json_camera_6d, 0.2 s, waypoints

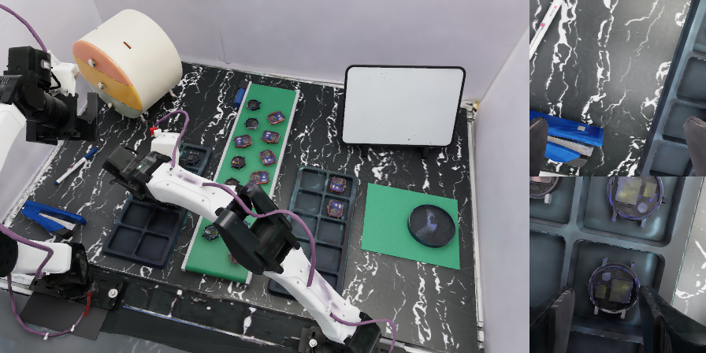R -230 37 990, 5 -10 99, 100 6 -4, 44. L -413 -85 883, -1 4 100, 100 0 1, 89. Camera 888, 0 -55 -83
{"right": {"position": [-0.230, 0.037, 0.990], "rotation": [0.057, -0.993, -0.103, 0.997, 0.062, -0.042], "gripper": 0.044}, "left": {"position": [-0.413, -0.085, 0.883], "rotation": [-0.005, -0.999, 0.043, 1.000, -0.005, 0.013], "gripper": 0.089}}

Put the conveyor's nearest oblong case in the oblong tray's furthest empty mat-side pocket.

{"right": {"position": [-0.189, 0.023, 0.915], "rotation": [0.055, -0.994, -0.099, 0.997, 0.061, -0.055], "gripper": 0.050}, "left": {"position": [-0.413, -0.084, 0.883], "rotation": [-0.007, -0.999, 0.036, 1.000, -0.006, 0.003], "gripper": 0.089}}
